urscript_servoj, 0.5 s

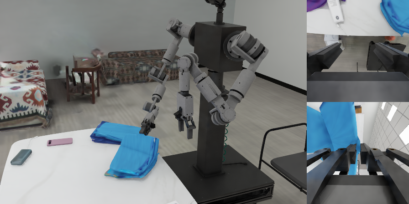R joints 126 -94 -136 -36 13 -28 -73, 481 104 145, 58 82 -5, 4 3 100, 9. L joints 50 68 -83 -109 -50 140 -50, 385 485 298, -5 2 -100, 1 -100 -2, 74. Camera 982 1677 946, -32 -88 -34, -94 34 0
servoj([2.2046, -1.6394, -2.3784, -0.6208, 0.2250, -0.4870, -1.2814]) # right
rq_move(224) # right
servoj([0.8741, 1.1794, -1.4419, -1.9081, -0.8642, 2.4405, -0.8811]) # left
rq_move(0) # left

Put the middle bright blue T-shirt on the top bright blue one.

servoj([2.2116, -1.4764, -2.5485, -1.0129, 0.3119, 0.1430, -1.1901]) # right
rq_move(255) # right
servoj([0.8786, 1.1825, -1.4403, -1.9115, -0.8627, 2.4397, -0.8834]) # left
